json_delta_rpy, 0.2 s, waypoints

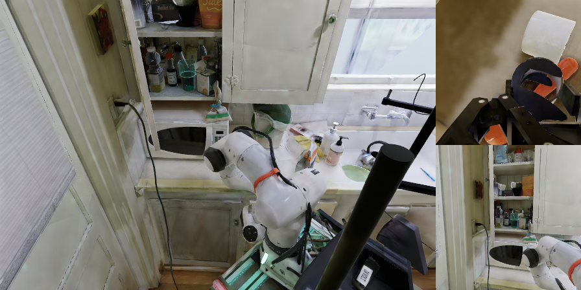R 161 -231 -315, 4 -62 -78, -96 18 -20, 56. Camera -235 494 940, 60 -51 -62, -65 -76 0

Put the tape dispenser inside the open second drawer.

{"arm": {"position": {"x": 13.1, "y": -15.7, "z": 6.1}, "rotation": {"roll": -2.4, "pitch": -1.0, "yaw": 2.5}, "grip": 0.79}}
